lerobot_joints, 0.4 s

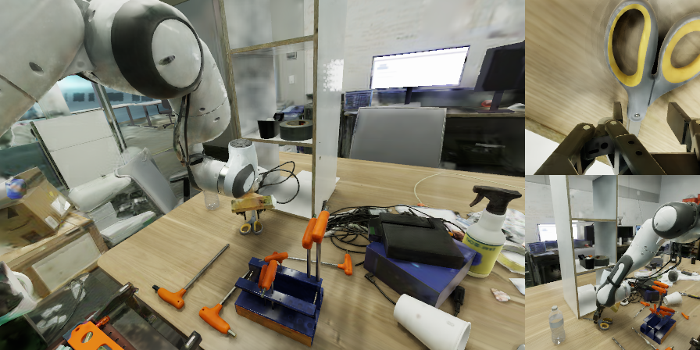R joints -6 53 14 -104 -9 169 -28, 664 124 23, 20 16 -97, -63 78 0, 48. Camera 126 -340 534, 73 53 -43, 55 -83 -9
{"j1.pos": -5.5, "j2.pos": 53.1, "j3.pos": 14.0, "j4.pos": -104.0, "j5.pos": -9.4, "j6.pos": 169.5, "j7.pos": -28.4, "grip.pos": 55}

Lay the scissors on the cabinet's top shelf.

{"j1.pos": -5.5, "j2.pos": 55.3, "j3.pos": 14.2, "j4.pos": -101.6, "j5.pos": -9.4, "j6.pos": 170.1, "j7.pos": -28.5, "grip.pos": 55}
